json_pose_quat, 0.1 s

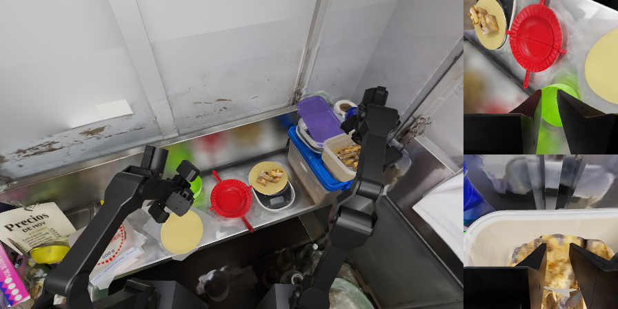R 431 -472 246, 26 -52 -81, -90 -43 -1, 19. L 285 117 197, 38 -37 -85, -62 57 -53, 15. Camera -44 -46 814, 62 4 -79, 3 -100 -3
{"right": {"position": [0.431, -0.472, 0.246], "rotation": [0.157, 0.804, -0.510, 0.262], "gripper": 0.019}, "left": {"position": [0.285, 0.117, 0.197], "rotation": [0.105, -0.384, 0.881, -0.257], "gripper": 0.015}}

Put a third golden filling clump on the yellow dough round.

{"right": {"position": [0.426, -0.462, 0.277], "rotation": [0.133, 0.797, -0.505, 0.304], "gripper": 0.013}, "left": {"rotation": [0.105, -0.383, 0.881, -0.256], "gripper": 0.017}}
